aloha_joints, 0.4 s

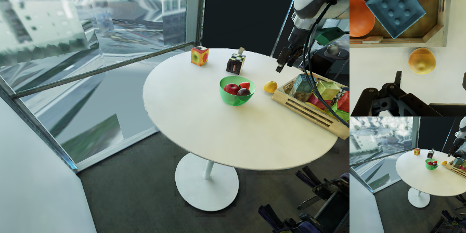R joints -20 31 -10 -97 9 127 -34, 598 -316 133, 1 2 -100, -2 100 2, 83. Camera 312 441 511, 59 -39 -71, -56 -83 -1
[-0.346, 0.536, -0.178, -1.689, 0.158, 2.221, -0.586, 0.95]

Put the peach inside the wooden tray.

[-0.300, 0.628, -0.212, -1.622, 0.165, 2.240, -0.376, 0.94]
